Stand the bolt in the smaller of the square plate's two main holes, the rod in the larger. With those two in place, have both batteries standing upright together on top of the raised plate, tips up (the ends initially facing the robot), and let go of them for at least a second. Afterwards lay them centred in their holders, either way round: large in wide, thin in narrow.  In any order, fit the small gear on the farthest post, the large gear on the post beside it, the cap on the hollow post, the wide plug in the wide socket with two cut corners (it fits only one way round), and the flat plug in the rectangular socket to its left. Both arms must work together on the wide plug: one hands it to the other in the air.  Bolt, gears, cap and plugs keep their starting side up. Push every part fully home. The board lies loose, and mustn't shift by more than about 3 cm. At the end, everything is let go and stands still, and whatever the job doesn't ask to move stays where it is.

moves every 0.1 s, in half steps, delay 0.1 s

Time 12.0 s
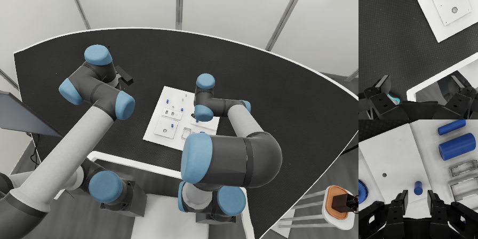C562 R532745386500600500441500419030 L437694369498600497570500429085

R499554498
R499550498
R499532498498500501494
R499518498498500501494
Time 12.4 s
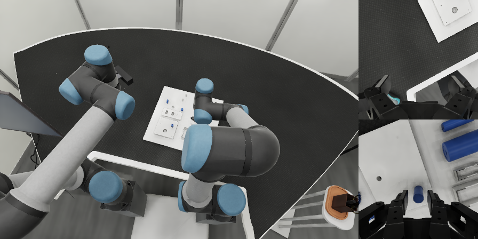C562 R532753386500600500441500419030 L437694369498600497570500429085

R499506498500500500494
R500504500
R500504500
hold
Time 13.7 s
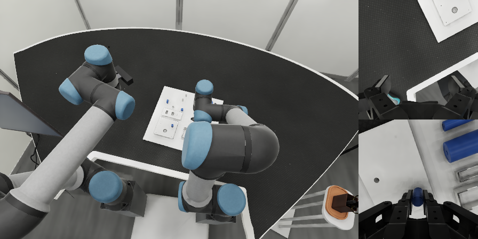C562 R532754386500600500441500420015 L437694369498600497570500429085

R500452500
R500428500
R489432498500504500490
R476452494500508500490
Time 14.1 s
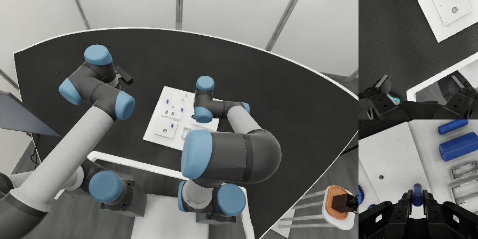C562 R532746386500600499440499420015 L437694369498600497570500429085

R430478479500524500490
R395486468502534499490
R361494457502546499490
R356496455502546499490
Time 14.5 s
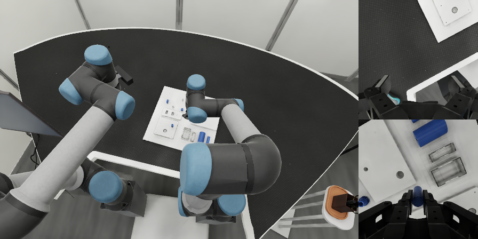C562 R519742382500600499429499430015 L437694369498600497570500429085

R355506453500548500490
R358514456500546500490
R392534467500536500490
R423546477502524499490
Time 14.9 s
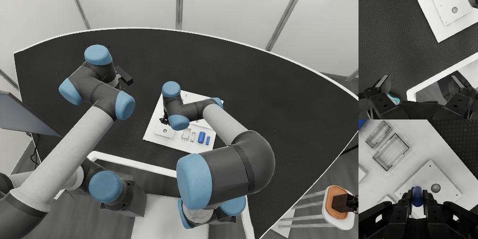C562 R493744373500600499412500453015 L437694369498600497570500429085

R466542489500510500490
R485528495
R499512498
R499506498
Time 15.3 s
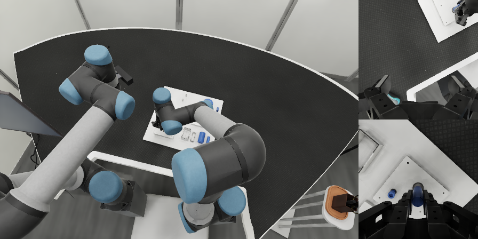C562 R486750371500600500408500460015 L437694369498600497570500429085

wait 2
R501504497
R501506497
R501506497
R501504497
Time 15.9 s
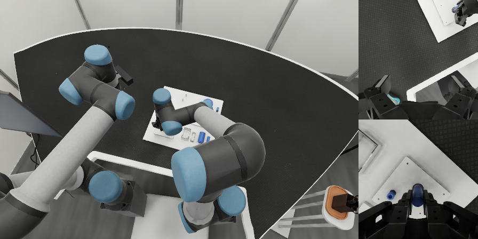C562 R486751371500600499408500460015 L437694369498600497570500429085

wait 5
R500502500
R500504500
R500504500
R500504500
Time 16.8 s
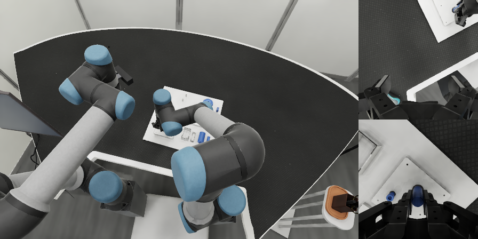C562 R487752371500600499408500460015 L437694369498600497570500429085

hold
R500504500
R500504500
R500504500
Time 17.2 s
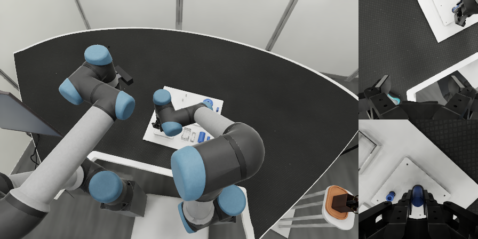C562 R487752371500600499408500460015 L437694369498600497570500429085

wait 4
R500502500
R500504500
R500506500
R500508500
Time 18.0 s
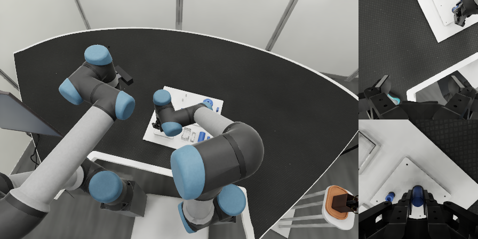C562 R487753371500600499408500460015 L437694369498600497570500429085

R500508500
R500506500
hold
hold
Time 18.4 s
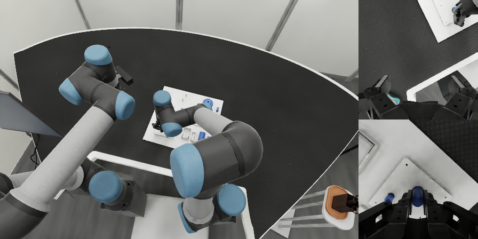C562 R487754371500600499408500460015 L437694369498600497570500429085

hold
hold
R500500500500500500514
R500500500500500500509
R500500500500500500509
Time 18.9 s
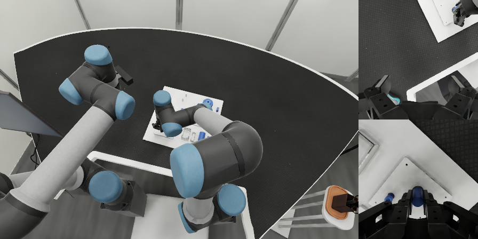C562 R487754371500600499408500460019 L437694369498600497570500429085

hold
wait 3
R500492500
R500486500
R500464500
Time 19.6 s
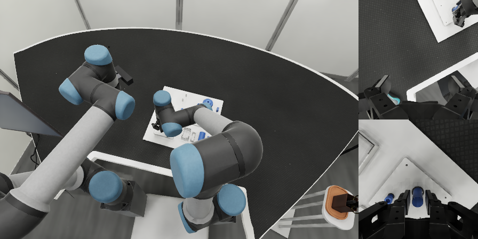C562 R487754371500600499408500460024 L437694369498600497570500429085

R499446503
R498448505
R498462505
R511480502504506501500
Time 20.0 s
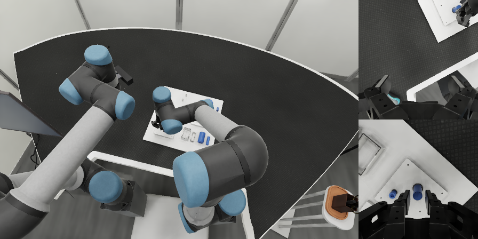C562 R487748370500600499408500460024 L437694369498600497570500429085

R523486498507510502500
R571492489515528501505
R606494482524540502505
R642494476530554502510
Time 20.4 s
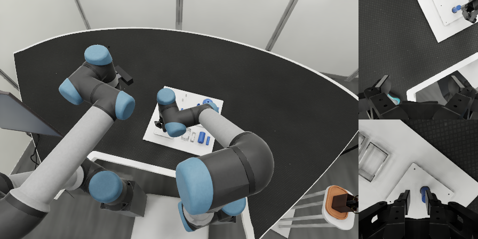C562 R491746369500600502406500466024 L437694369498600497570500429085

R646492474532556501506
R652492472530558502509
R652494472532558501505
R628496477526548501500
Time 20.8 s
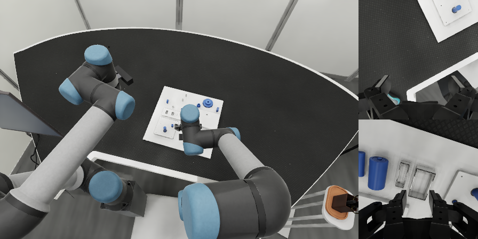C562 R520746364503597522400502505036 L437694369498600497570500429085

R602496482522540501500
R554494491511520500500
R526496497506510500500
R503496501
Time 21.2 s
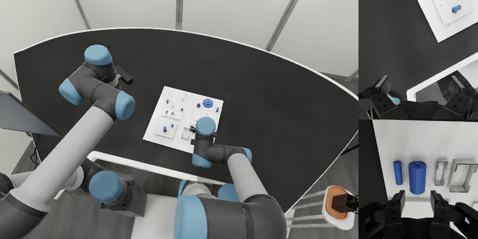C562 R537746361509594532404500526039 L437694369498600497570500429085

R503496501
hold
hold
hold
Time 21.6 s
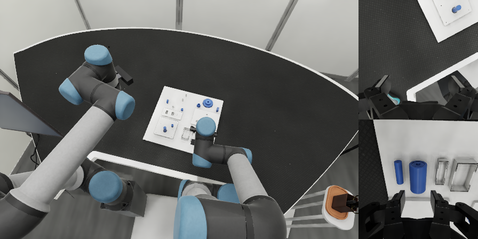C562 R537745361509594532404500527039 L437694369498600497570500429085

hold
R501504502
R500510500
R500530500
R499544498
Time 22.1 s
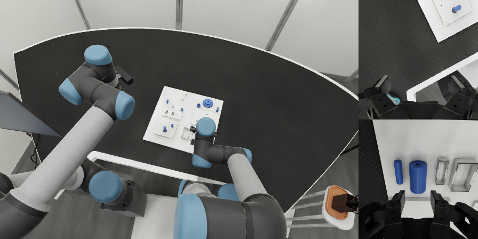C562 R537746361509594533404500527039 L437694369498600497570500429085

R499556498
R499556498
R499544498
R499528498
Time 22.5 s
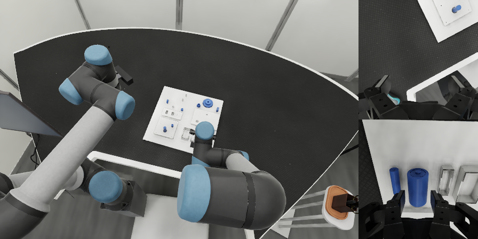C562 R537755361509594533404500527039 L437694369498600497570500429085

R499512498
R499506498
R499504498
hold
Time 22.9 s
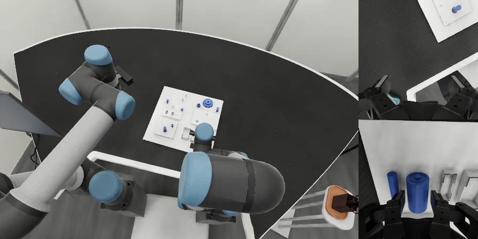C562 R537757361509594533404500527039 L437694369498600497570500429085

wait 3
R499500498500500500489
R499498498500500500489
R500496500500500500462
R500496500500500500469
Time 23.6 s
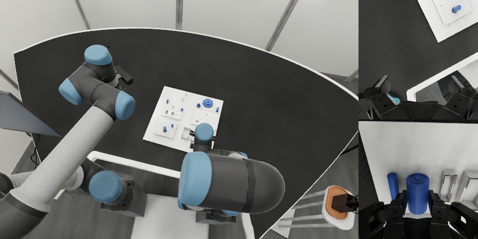C562 R537758361509594532404500527030 L437694369498600497570500429085

R501488502500500500469
R501482502500500500469
R502460506496496499490
R506444511489492498490
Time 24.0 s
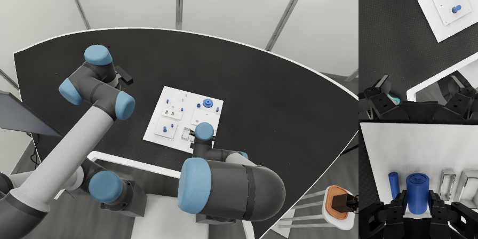C562 R537756360509595531404500526030 L437694369498600497570500429085

R514446527464480490490
R519462536443470485490
R524482547425460481490
R525488546422458479490
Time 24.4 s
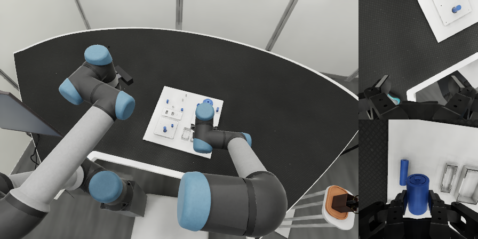C562 R539749364513599508401512512030 L437694369498600497570500429085

R527496550420458478490
R526494548420458478490
R526496548418458481490
R526494548418458481490
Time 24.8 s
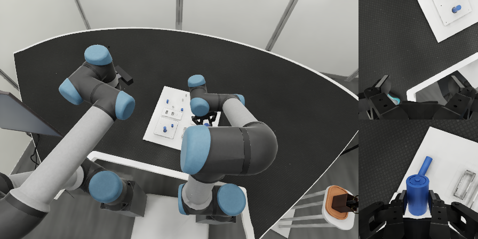C562 R544748372529588463405522477030 L437694369498600497570500429085

R527494550418458481490
R527494552420458480490
R524504549425460483490
R523512545430464483490
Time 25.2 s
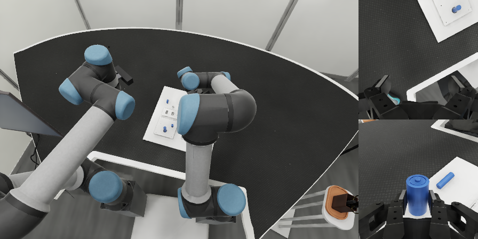C562 R548747379549561438416514447030 L437694369498600497570500429085

R513520529454476489490
R509522518475488494490
R502516506495496498490
R501508504
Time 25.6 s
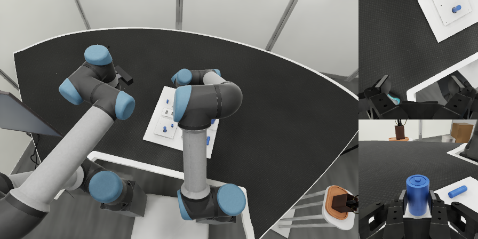C562 R552750385564534432427500431030 L437694369498600497570500429085

hold
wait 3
R501502502
R501504502
R500506500
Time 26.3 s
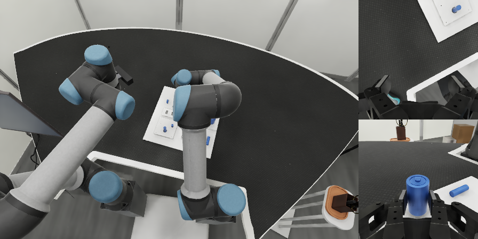C562 R552751385565534432428500431030 L437694369498600497570500429085

R500506500
R500508500
R500508500
R500506500
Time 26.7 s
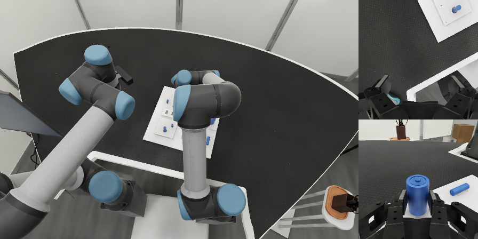C562 R552752385565534432428500431030 L437694369498600497570500429085

hold
hold
hold
R500502500498500501514
R500502500498500501512
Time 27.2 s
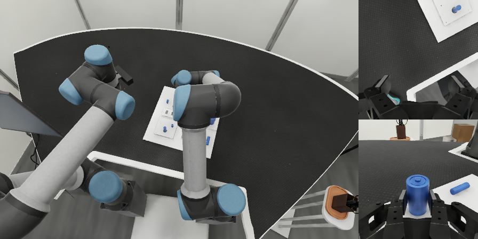C562 R552752385565534432428500431030 L437694369498600497570500429085

R500502500500500500512
R500500500500500500507
hold
hold
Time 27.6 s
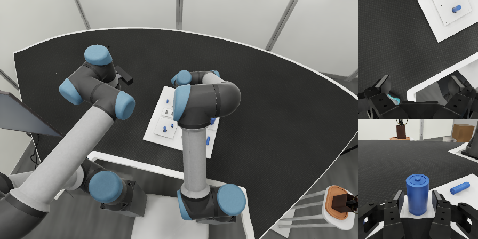C562 R552753385565534432428500431043 L437694369498600497570500429085

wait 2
R500488500
R500476500
R500440500
R501412502
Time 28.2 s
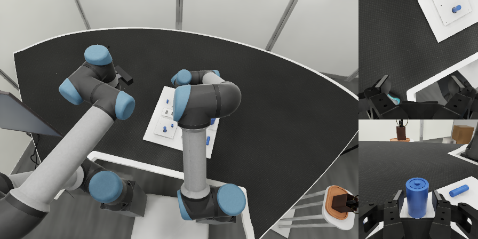C562 R552750385565533432428499431043 L437694369498600497570500429085

R499416498509504501500
R497440492516508503500
R495472474542520510500
R493488462561530516500
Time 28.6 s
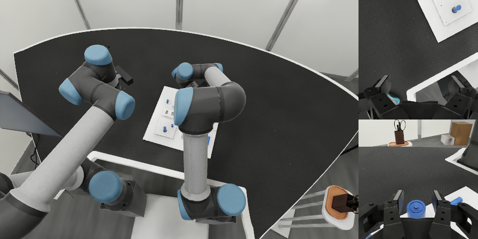C562 R551738384562538432426503433043 L437694369498600497570500429085

R492498450578540521494
R490500450580542520494
R491500446582544521491
R490500448584542520500
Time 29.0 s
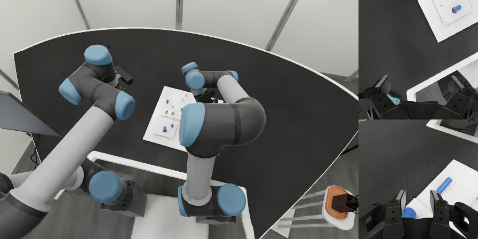C562 R550738375541574446411518458037 L437694369498600497570500429085

R490498448582542521493
R490498450582542519500
R490498450582544521494
R492498450584544520500
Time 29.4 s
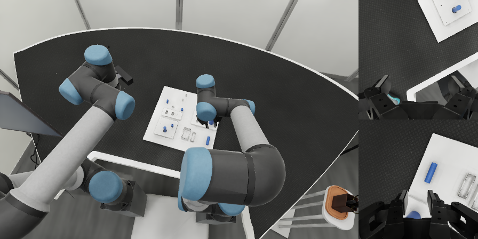C562 R548739366520597483402519494030 L437694369498600497570500429085

R492514454577540519500
R492530456570536517500
R496544472546524511500
R498546484526514507500
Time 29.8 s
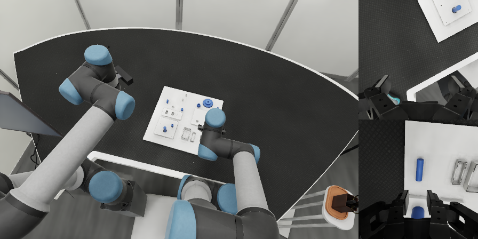C562 R546742358510596526403503523028 L437694369498600497570500429085

R501532496507504502500
R499518496
hold
hold
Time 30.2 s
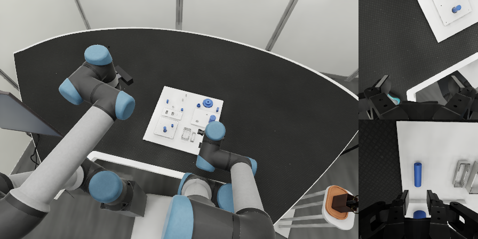C562 R546747357509594533404500527028 L437694369498600497570500429085

hold
hold
R501506497
R501510497
R501528497
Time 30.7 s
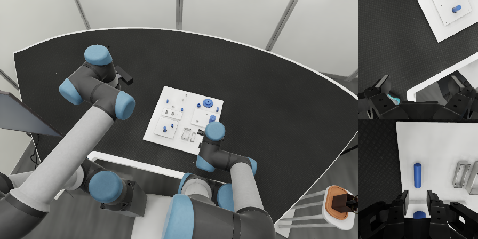C562 R546748357509594533404500527028 L437694369498600497570500429085

R500544500
R499556498
R500556500
R499542498500500500494
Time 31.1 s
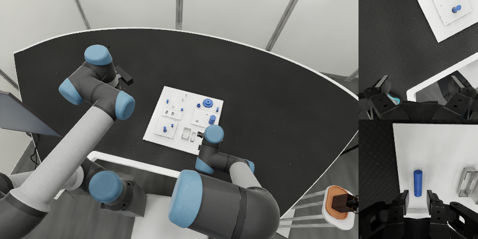C562 R546755357509594533404500527028 L437694369498600497570500429085

R499528498500500500494
R499510498500500500495
R500504500
hold
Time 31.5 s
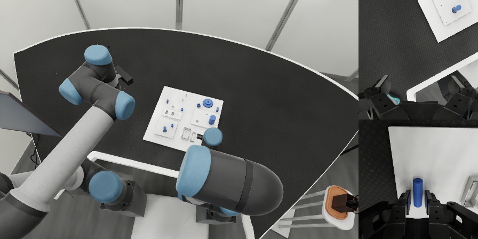C562 R546760357509594533404500527022 L437694369498600497570500429085

hold
hold
R501500502500500500489
R501500502500500500489
R500500500500500500478
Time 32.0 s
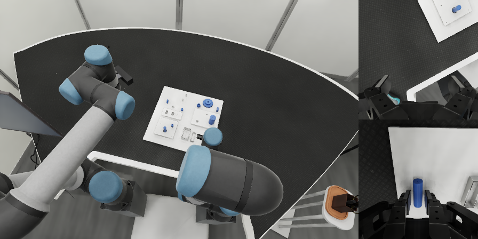C562 R546760357509594533404500527017 L437694369498600497570500429085

R500498500500500500487
R499488504493496498487
R499476509486494497487
R496446523465482492490
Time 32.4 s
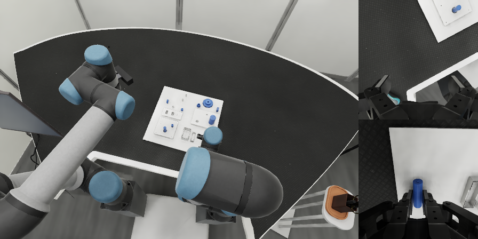C562 R546759357509595530403501526013 L437694369498600497570500429085

R494452519469484492490
R491428529455474487490
R488444532441470485490
R486438550420458480490
